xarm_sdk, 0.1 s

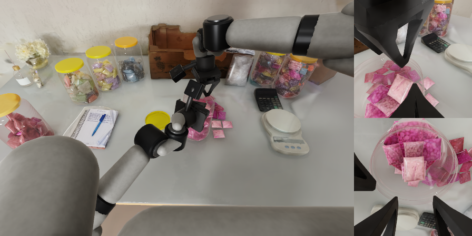R 552 -33 221, 4 -12 -99, 97 24 1, 42. L 492 -26 200, 76 -61 -23, -63 -78 -1, 0. Base. Camera 65 60 586, 69 0 -72, 1 -100 0
right.set_servo_cartesian([552.1, -33.3, 221.0, 179.2, 7.1, 103.9])
right.set_gripper_position(401)
left.set_servo_cartesian([492.3, -25.8, 199.9, -178.7, -76.8, -40.1])
left.set_gripper_position(0)
base.move(0.0, 0.0, 0.0)

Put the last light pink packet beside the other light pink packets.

right.set_servo_cartesian([549.8, -30.9, 205.6, 179.8, 9.3, 104.0])
right.set_gripper_position(396)
left.set_servo_cartesian([489.3, -25.0, 189.0, -180.9, -75.4, -38.0])
